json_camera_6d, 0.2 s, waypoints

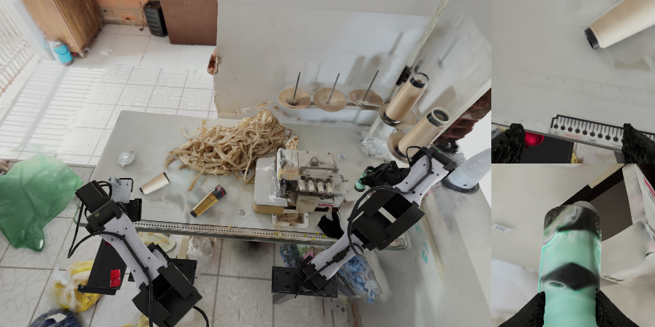R 402 49 883, -41 7 91, -75 55 -38, 28. L -386 141 854, -21 1 98, 98 3 21, 68. Camera 926, 3 -52 -85
{"right": {"position": [0.402, 0.049, 0.883], "rotation": [0.521, 0.835, 0.177, -0.747, 0.546, -0.379], "gripper": 0.028}, "left": {"position": [-0.386, 0.141, 0.854], "rotation": [0.026, -0.999, 0.020, 0.978, 0.029, 0.205], "gripper": 0.068}}

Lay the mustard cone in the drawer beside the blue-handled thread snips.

{"right": {"position": [0.401, 0.049, 0.883], "rotation": [0.517, 0.838, 0.175, -0.750, 0.542, -0.380], "gripper": 0.000}, "left": {"position": [-0.313, 0.126, 0.875], "rotation": [0.222, -0.974, 0.033, 0.975, 0.222, -0.015], "gripper": 0.068}}
